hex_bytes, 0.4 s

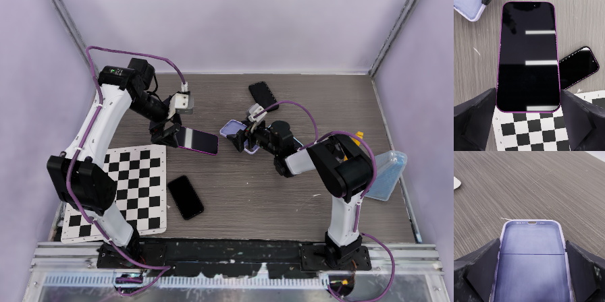R 14 857 578, -76 12 64, 65 0 76, 75. L -159 724 479, 67 75 -3, -3 -2 -100, 72. Camera 956, -2 87 50, 100 2 0

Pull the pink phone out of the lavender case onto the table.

7DD8C899257277A8569D470D7C1A6F8BB99876C622
